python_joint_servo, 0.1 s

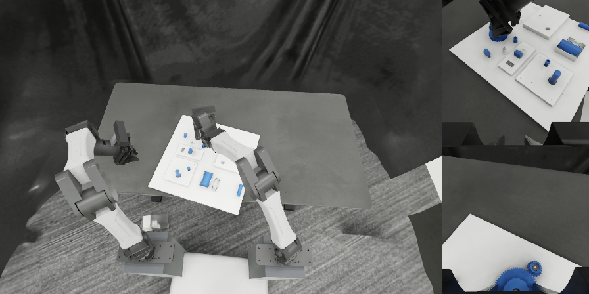R joints 36 133 100 -9 18 16, 502 61 29, 76 16 -63, 21 -98 0, 46. L joints 29 107 84 -75 49 100, 332 322 106, 30 -70 -65, -92 -39 1, 26. Camera -92 -14 961, 49 0 -87, 2 -100 1
right.servo_j([0.630, 2.329, 1.748, -0.153, 0.314, 0.275])
right.gripper.move(0.046)
left.servo_j([0.514, 1.869, 1.468, -1.301, 0.856, 1.737])
left.gripper.move(0.026)

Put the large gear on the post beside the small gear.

right.servo_j([0.654, 2.211, 1.759, -0.312, 0.337, 0.309])
right.gripper.move(0.047)
left.gripper.move(0.025)
